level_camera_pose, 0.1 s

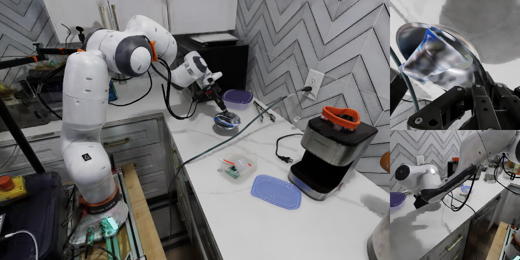R 155 505 863, 53 77 -36, 9 37 92, 9. Camera 583, -1 58 82, 100 2 0
R539626466553577464509537592009

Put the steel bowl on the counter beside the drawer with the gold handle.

R539634466555576467510534594000
